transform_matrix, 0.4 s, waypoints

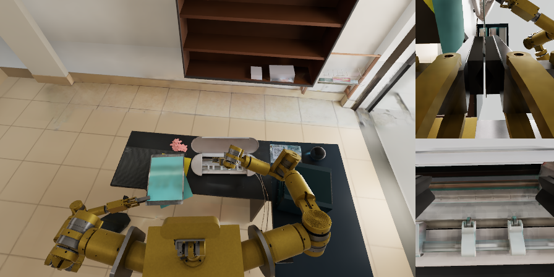R 551 -169 76, 54 -3 -84, -6 -100 -1, 89. L 302 309 61, 25 -97 -1, 0 -1 100, 2. Camera -137 -40 1335, 56 -1 -83, -2 -100 0
right matrix: 0.841 -0.058 0.538 0.551 -0.052 -0.998 -0.027 -0.169 0.539 -0.006 -0.842 0.076; gripper: 0.089
left matrix: 0.969 0.000 0.246 0.302 0.246 -0.009 -0.969 0.309 0.002 1.000 -0.008 0.061; gripper: 0.002

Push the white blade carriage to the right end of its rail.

right matrix: 0.845 -0.052 0.533 0.550 -0.044 -0.999 -0.029 -0.196 0.534 0.001 -0.846 0.077; gripper: 0.091
left matrix: 0.969 0.002 0.248 0.304 0.248 -0.007 -0.969 0.308 0.000 1.000 -0.008 0.014; gripper: 0.000
